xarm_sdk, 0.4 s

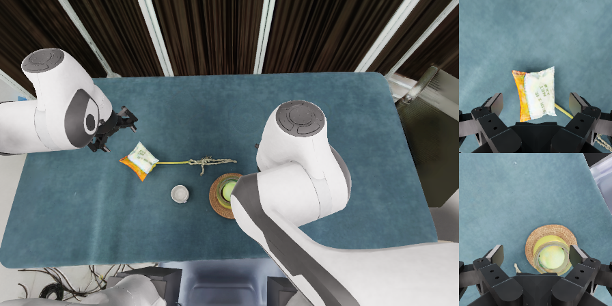R 339 -97 185, -1 0 -100, -90 43 1, 85. L 439 336 156, 0 1 -100, 74 -67 0, 85. Camera 157 -11 818, 37 3 -93, 8 -100 0
right.set_servo_cartesian([339.1, -97.0, 184.7, 179.7, 0.0, -115.8])
right.set_gripper_position(849)
left.set_servo_cartesian([439.2, 335.6, 155.8, -179.9, -0.4, 48.1])
left.set_gripper_position(848)

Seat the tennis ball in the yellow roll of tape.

finish()
